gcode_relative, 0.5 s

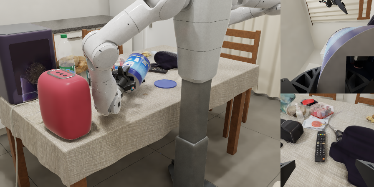R 362 -406 208, 75 33 -58, 40 -92 -1, 89. L 319 99 157, 41 -85 34, 14 -31 -94, 26. Camera -684 958 577, 67 -63 -39, -68 -73 0

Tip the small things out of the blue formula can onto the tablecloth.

T1 G91 G1 X0.0 Y0.0 Z0.0 A0.0 B0.0 C0.0 S89.1
T2 G91 G1 X-1.9 Y4.9 Z28.3 A-6.3 B-2.9 C0.2 S0.0
